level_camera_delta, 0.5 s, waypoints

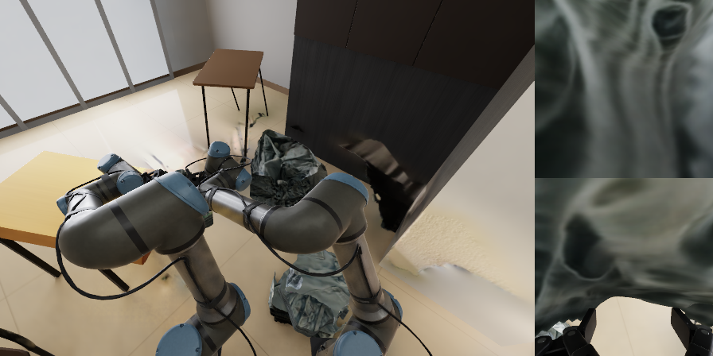R -251 827 640, -33 94 -6, -53 -14 83, 88. L -397 829 628, 43 89 11, 25 -1 -97, 88. Camera 1515, 2 72 70, 100 -3 0

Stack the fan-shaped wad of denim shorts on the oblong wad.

R528497489500498501500 L537498494501500500500
